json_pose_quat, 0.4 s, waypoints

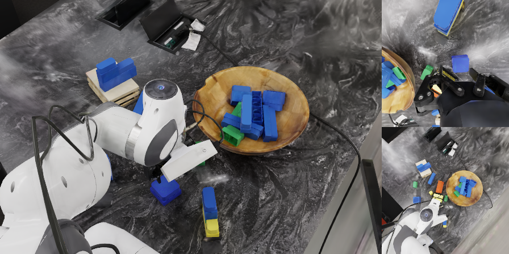R 318 78 83, 7 -1 -100, -85 52 -6, 83. Camera -258 -250 1070, 58 27 -77, 43 -90 0
{"arm": {"position": [0.318, 0.078, 0.083], "rotation": [0.028, -0.488, 0.872, -0.021], "gripper": 0.083}}

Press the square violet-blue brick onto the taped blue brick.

{"arm": {"position": [0.294, 0.085, 0.062], "rotation": [-0.001, -0.535, 0.845, -0.002], "gripper": 0.084}}
